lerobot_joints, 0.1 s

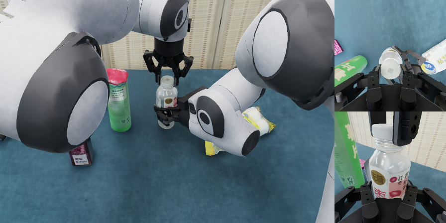R joints -6 33 13 -125 142 133 144, 635 -73 84, 74 58 -34, 61 -79 -1, 55. L joints -36 35 11 -85 -7 120 -55, 631 -75 186, 1 0 -100, -23 -97 0, 38. Camera -39 -33 765, 68 -5 -73, -4 -100 3
{"right_j1.pos": -5.6, "right_j2.pos": 32.6, "right_j3.pos": 13.5, "right_j4.pos": -124.6, "right_j5.pos": 141.9, "right_j6.pos": 133.4, "right_j7.pos": 144.3, "right_grip.pos": 65, "left_j1.pos": -36.4, "left_j2.pos": 35.0, "left_j3.pos": 11.5, "left_j4.pos": -85.4, "left_j5.pos": -7.2, "left_j6.pos": 119.9, "left_j7.pos": -55.0, "left_grip.pos": 44}

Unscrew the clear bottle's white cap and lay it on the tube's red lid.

{"right_j1.pos": -5.6, "right_j2.pos": 32.6, "right_j3.pos": 13.4, "right_j4.pos": -124.7, "right_j5.pos": 142.3, "right_j6.pos": 133.3, "right_j7.pos": 143.9, "right_grip.pos": 18, "left_j1.pos": -40.6, "left_j2.pos": 36.4, "left_j3.pos": 17.2, "left_j4.pos": -83.7, "left_j5.pos": -11.5, "left_j6.pos": 118.1, "left_j7.pos": -90.2, "left_grip.pos": 1}
